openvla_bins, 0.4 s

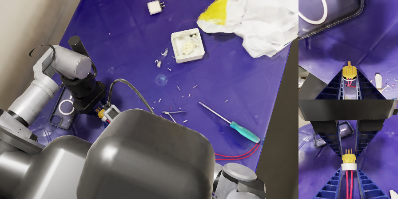R -141 65 1262, -62 -29 73, 65 -70 28, 34. L -167 41 1264, 19 50 84, 66 -70 27, 32. Camera 1284, 0 -25 -97

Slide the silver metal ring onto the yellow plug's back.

120 122 125 129 125 129 0 132 132 127 126 130 128 0
